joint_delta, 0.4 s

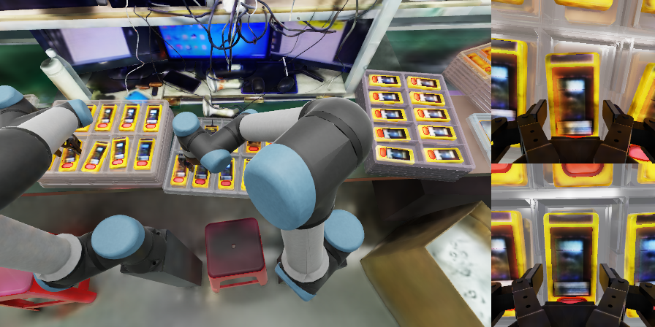R joints -139 -73 119 -136 -90 47, 283 121 46, 0 0 -100, -11 -99 0, 62. L joints -156 -89 126 -127 -90 20, 334 599 114, 1 0 -100, 7 -100 0, 62. Camera -171 -40 925, 48 -1 -88, -3 -100 0

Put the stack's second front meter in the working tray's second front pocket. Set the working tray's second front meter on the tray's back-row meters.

R500506502495500500499 L501507501493501500500
